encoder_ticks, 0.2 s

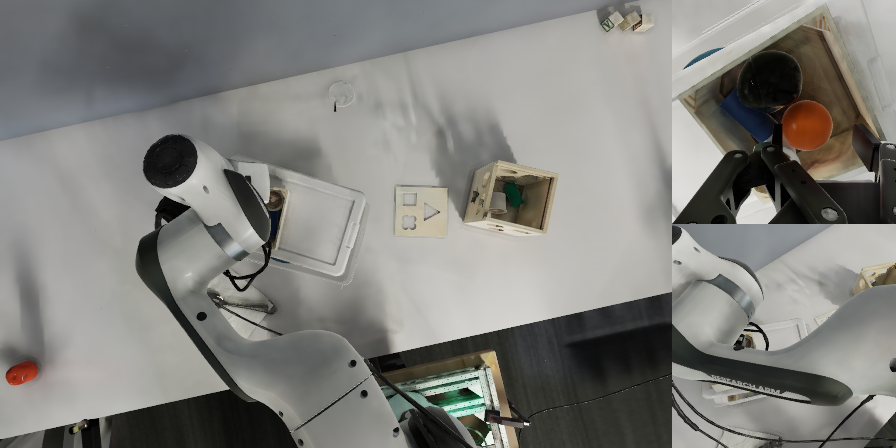R joints 20 27 3 -79 -1 104 77, 637 264 187, -4 0 -100, 80 60 -3, 61. Camera 519 84 963, 4 0 -100, -21 -98 -1
2275,2357,2082,1153,2039,3236,2922,61

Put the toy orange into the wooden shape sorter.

2285,2342,2073,1101,2020,3277,2954,61
